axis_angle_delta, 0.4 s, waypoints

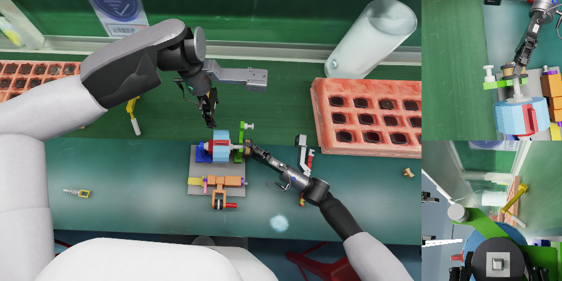R 371 -150 120, 51 86 2, 4 1 -100, 58. L 433 -32 259, 0 -24 -97, -100 9 -2, 69. Camera 142 -32 841, 33 1 -94, 4 -100 0

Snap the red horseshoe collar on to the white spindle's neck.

right position: 0.0 0.1 0.0; rotation: -0.02 0.00 -1.00 0.4; gripper: 7.0
left position: 0.0 0.0 0.0; gripper: 7.0
